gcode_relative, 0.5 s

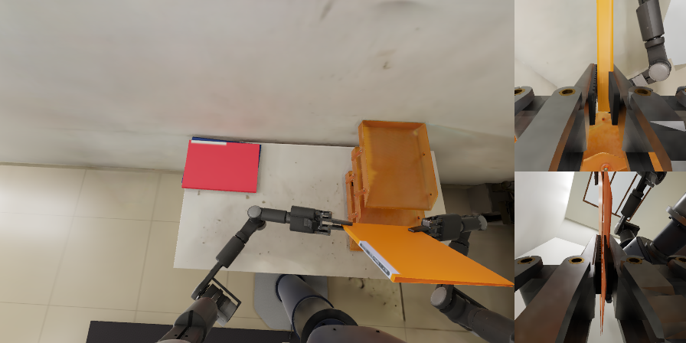R 329 -273 313, -15 94 32, -91 -1 -40, 3. L 341 -70 287, -14 -94 31, -92 0 -40, 9. Camera 265 226 1119, 29 2 -96, 4 -100 0

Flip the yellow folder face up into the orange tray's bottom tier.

T1 G91 G1 X-3.4 Y-7.7 Z-3.5 A1.1 B8.1 C-0.5 S0.0
T2 G91 G1 X-2.0 Y-6.2 Z-3.1 A0.8 B7.9 C-0.5 S0.0
